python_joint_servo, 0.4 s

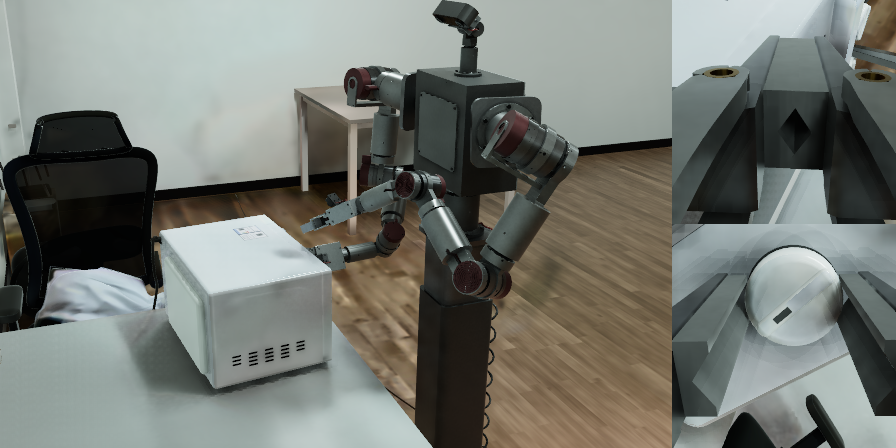R joints 96 -94 -134 -54 -108 58 69, 402 -218 105, 99 11 -1, 6 -50 86, 36. L joints 59 92 -40 -112 -10 68 -19, 375 -15 297, 43 -76 -50, -87 -49 0, 0. Camera 941 1739 977, -32 -88 -34, -94 34 0
right.servo_j([1.679, -1.639, -2.336, -0.942, -1.890, 1.013, 1.208])
right.gripper.move(0.036)
left.servo_j([1.029, 1.600, -0.703, -1.947, -0.177, 1.193, -0.326])
left.gripper.move(0.000)

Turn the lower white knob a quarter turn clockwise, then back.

right.servo_j([1.726, -1.603, -2.454, -0.963, -1.754, 1.070, 1.945])
right.gripper.move(0.000)
